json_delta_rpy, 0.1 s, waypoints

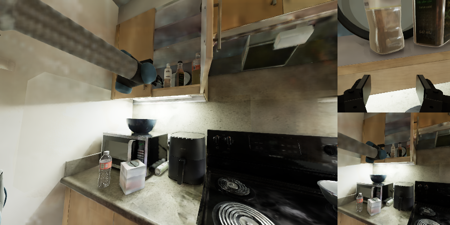R 621 -7 653, 98 -18 -13, -19 -98 -9, 52. Camera -22 -349 400, 93 37 8, 36 -93 4

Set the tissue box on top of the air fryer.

{"arm": {"position": {"x": 14.0, "y": 10.1, "z": -115.0}, "rotation": {"roll": 2.4, "pitch": 5.1, "yaw": -3.2}}}
